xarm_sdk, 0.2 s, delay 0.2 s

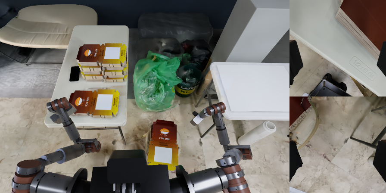R 458 -469 11, 27 -3 -96, 59 -78 19, 72. L 465 456 76, 28 2 -96, 64 -75 17, 72. Camera -89 -33 1169, 55 -4 -84, -3 -100 2
right.set_servo_cartesian([458.4, -468.5, 10.5, 168.6, -11.1, 39.5])
right.set_gripper_position(849)
left.set_servo_cartesian([465.2, 456.1, 76.4, 170.0, -12.9, 42.6])
left.set_gripper_position(850)

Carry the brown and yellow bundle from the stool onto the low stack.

right.set_servo_cartesian([449.7, -417.4, -29.4, 173.0, -9.0, 42.6])
left.set_servo_cartesian([464.8, 456.0, 76.3, 170.0, -12.9, 42.6])
